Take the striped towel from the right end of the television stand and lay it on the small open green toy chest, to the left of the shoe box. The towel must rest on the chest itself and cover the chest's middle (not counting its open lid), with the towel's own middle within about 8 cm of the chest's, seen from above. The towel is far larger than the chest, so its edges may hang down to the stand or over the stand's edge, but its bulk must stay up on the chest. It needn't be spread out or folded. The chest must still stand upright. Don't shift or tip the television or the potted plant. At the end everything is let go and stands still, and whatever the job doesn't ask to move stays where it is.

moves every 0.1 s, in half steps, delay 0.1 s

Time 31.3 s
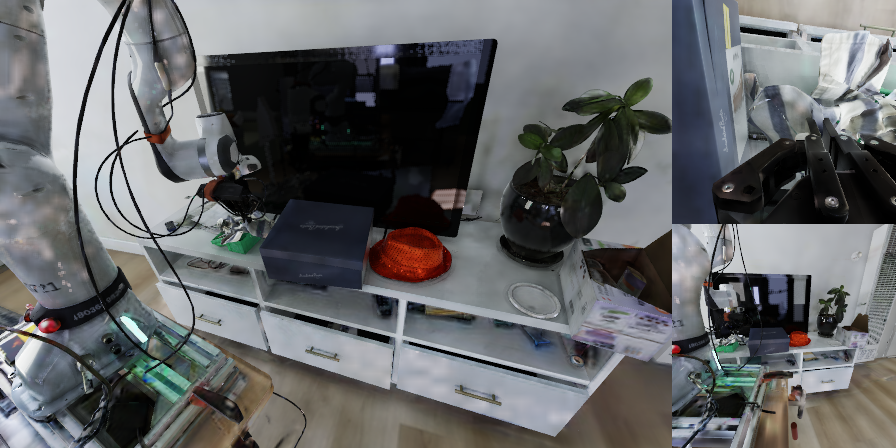C533 R419625448501599511402499520009e409469378

R500504508
R499502504
hold
hold
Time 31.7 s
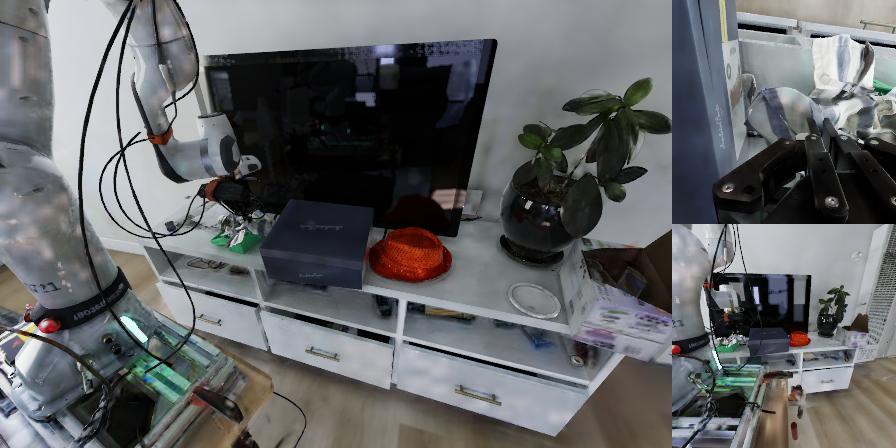C533 R419626449502599511402499521009e410470379

hold
R501498496
R501498496
R501498496
R501498496
R501498496
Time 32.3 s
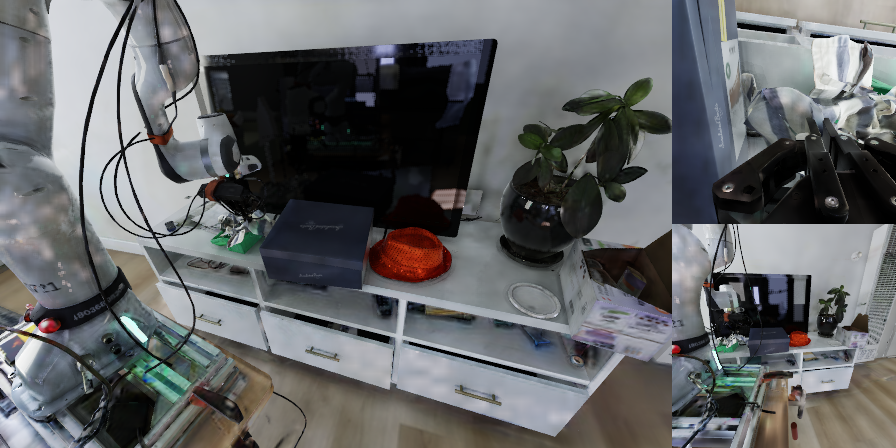C533 R419626449501599511402499521009e410470379

R501498496
hold
hold
hold
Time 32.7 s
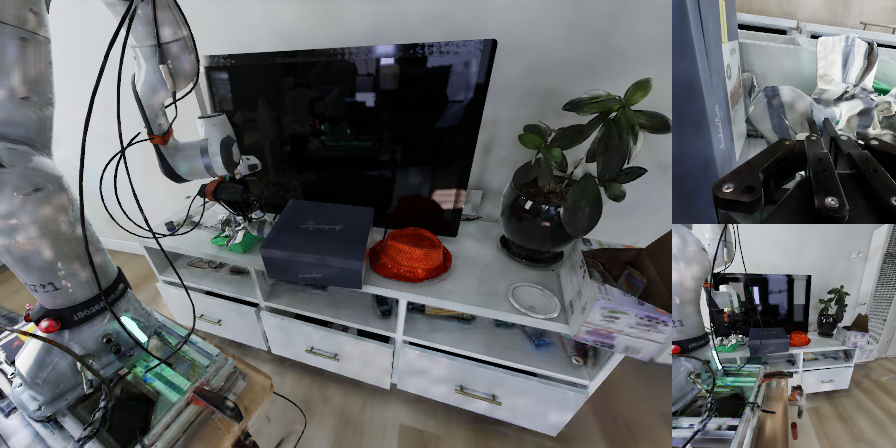C533 R419626449502599511402499521009e410470379

hold
hold
hold
R500496500500500500535
R499494498500500500535
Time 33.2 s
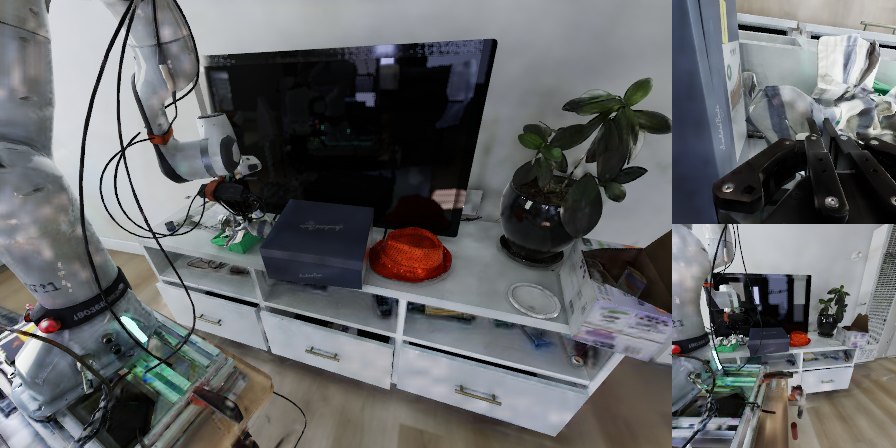C533 R419626449502599511402499521009e410470379

R498486492500500500534
R494478487500500500525
R490462474501500502516
R487450462501500502507
